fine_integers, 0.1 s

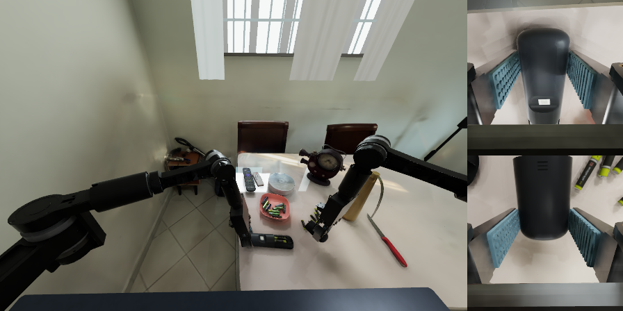R 400 -338 63, 0 0 -100, 52 -86 -1, 50. L 408 -72 18, -3 -26 -96, 100 -8 -1, 46. Base. Camera 101 0 623, 82 -2 -57, -2 -100 1
40004,-33807,6265,-30231,-8389,54,4997,40787,-7200,1793,21630,20070,-2974,4630,0,0,0

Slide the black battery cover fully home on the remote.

40004,-33775,6264,-30170,-8613,54,4541,41041,-7132,1846,21605,20068,-2922,2995,0,0,0
